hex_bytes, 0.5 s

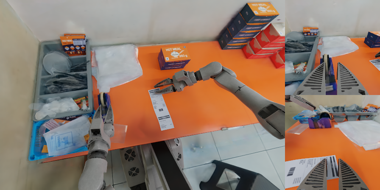R 155 742 351, -81 58 -9, -12 -1 99, 35. L -132 645 193, -6 47 88, 100 -1 7, 36. Base. Camera 774, 8 92 38, 100 -9 0

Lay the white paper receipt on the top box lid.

7C48028268237EB80E73E7EC7EB7FB80C7F580534E800800800
